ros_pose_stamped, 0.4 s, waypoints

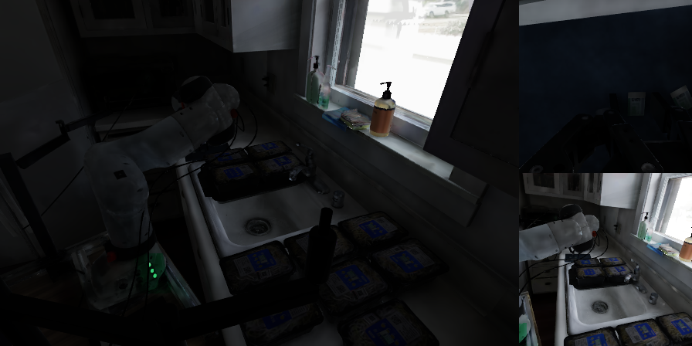R 496 498 21, -1 -1 -100, -89 45 0, 36. Camera -92 -675 673, 54 66 -53, 78 -63 0
pose: {position: {x: 0.4959, y: 0.4978, z: 0.0208}, orientation: {x: 0.522, y: -0.853, z: 0.004, w: 0.007}}
gripper: {position: 0.0363}

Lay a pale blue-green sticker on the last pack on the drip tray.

pose: {position: {x: 0.4936, y: 0.5024, z: 0.0054}, orientation: {x: 0.515, y: -0.857, z: 0.000, w: 0.008}}
gripper: {position: 0.0329}
